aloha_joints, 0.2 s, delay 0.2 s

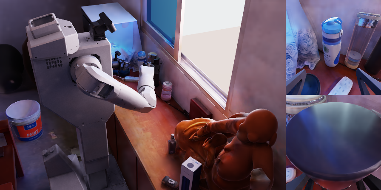R joints -48 7 75 65 -53 -26 -21, 609 412 152, 59 65 -48, 74 -67 1, 64. L joints -24 9 37 -111 22 17 16, 436 576 155, 95 24 -18, 26 -96 6, 89. Camera -228 -1433 1293, 31 77 -56, 93 -37 0
[-0.414, 0.160, 0.645, -1.942, 0.383, 0.304, 0.271, 0.99, -0.841, 0.125, 1.304, 1.126, -0.931, -0.445, -0.363, 0.72]

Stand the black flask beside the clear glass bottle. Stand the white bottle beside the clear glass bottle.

[-0.415, 0.160, 0.646, -1.942, 0.383, 0.304, 0.271, 1.00, -0.842, 0.123, 1.306, 1.128, -0.935, -0.445, -0.365, 0.91]
